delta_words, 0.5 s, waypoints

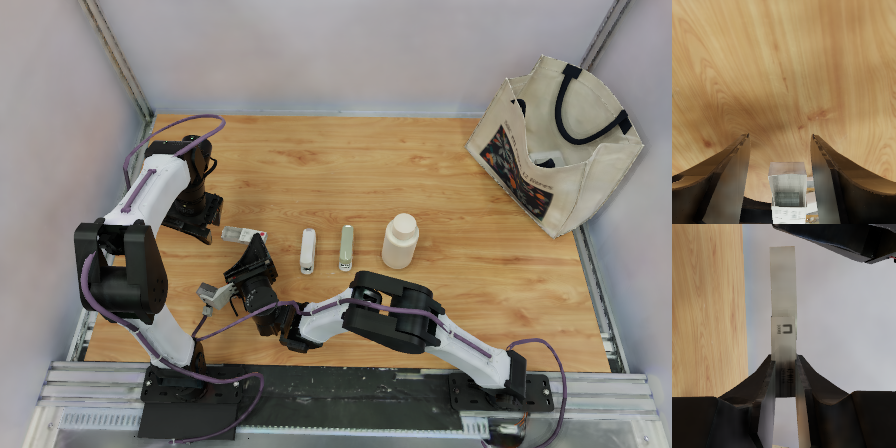R -177 856 455, -44 2 90, -3 -100 1, 15. L -281 851 482, -23 97 3, 23 3 97, 44. Camera 970, -1 86 50, 100 1 0

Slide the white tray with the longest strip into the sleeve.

R close 3 L right 4 up 1 away 4 tipright 2 close 1
